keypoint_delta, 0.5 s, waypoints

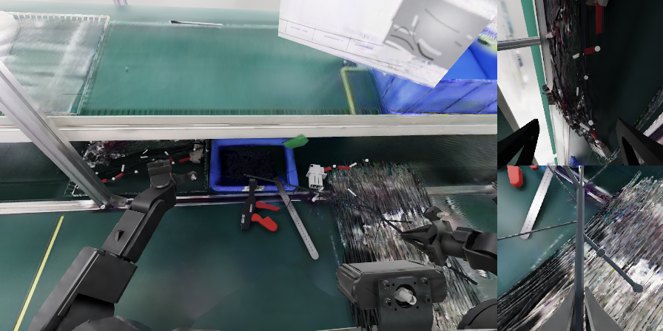R 483 610 223, -43 78 46, 73 0 68, 9. L -255 658 445, -34 50 80, 12 86 -49, 71. Camera 814, 5 80 59, 100 -6 0

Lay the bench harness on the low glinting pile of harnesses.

R555520396580500557582500524 L500500500501504498500496502
